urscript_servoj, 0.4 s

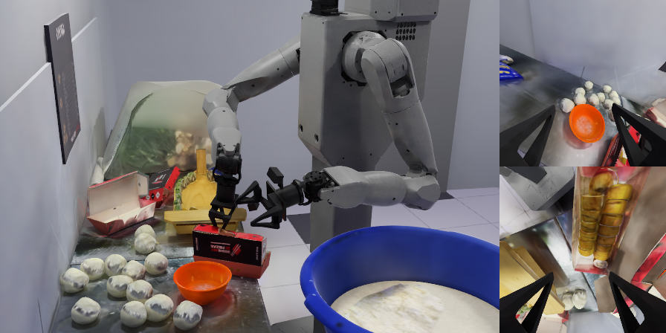R joints -60 -14 90 88 34 -19 83, 484 126 126, 9 -6 -99, 53 85 0, 89. L joints -23 6 18 -125 29 27 1, 492 372 278, 98 6 -19, 11 -96 27, 89. Camera 972 1695 919, -32 -88 -34, -94 35 0
servoj([-1.0400, -0.2460, 1.5792, 1.5334, 0.5865, -0.3250, 1.4509]) # right
rq_move(2) # right
servoj([-0.3972, 0.1039, 0.3227, -2.1828, 0.5054, 0.4678, 0.0173]) # left
rq_move(2) # left

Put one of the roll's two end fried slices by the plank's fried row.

servoj([-1.0782, -0.1600, 1.6019, 1.4191, 0.5938, -0.3198, 1.4307]) # right
rq_move(9) # right
